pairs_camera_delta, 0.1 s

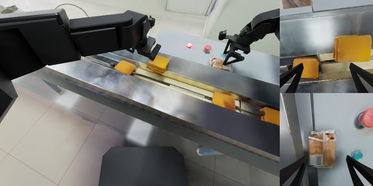R 437 -180 573, -13 46 88, 39 -79 48, 85. L 13 -172 505, 15 22 96, 87 43 -24, 99. Base. Camera 458, 0 -51 -86

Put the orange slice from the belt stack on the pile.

R: position x=+0 y=+0 z=+0 rotation rx=+0.0 ry=-0.1 rz=+0.1 grip=+2 | L: position x=-13 y=+1 z=-1 rotation rx=+0.1 ry=+1.2 rz=+2.1 grip=+1 | base forward=+0 left=+0 turn_left=+0.0
